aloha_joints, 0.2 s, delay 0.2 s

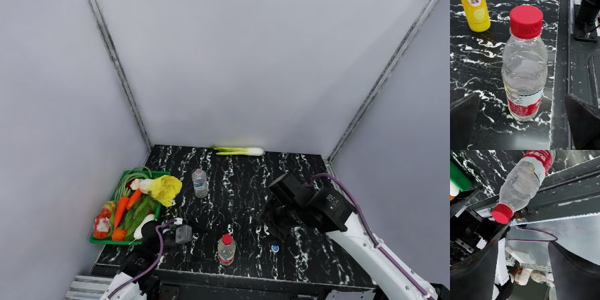R joints 46 82 99 -84 -9 84, 157 -55 290, 17 38 -91, -55 -73 -41, 52. L joints -17 32 16 5 62 10, 142 108 181, 18 -98 -9, -98 -18 0, 88. Camera -64 42 868, 70 4 -72, 7 -100 1
[-0.302, 0.550, 0.273, 0.079, 1.082, 0.171, 1.00, 0.800, 1.427, 1.728, -1.463, -0.149, 1.460, 0.59]

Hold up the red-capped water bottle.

[-0.393, 0.995, 0.155, 0.681, 1.121, 0.129, 1.00, 0.800, 1.427, 1.728, -1.463, -0.149, 1.460, 0.59]
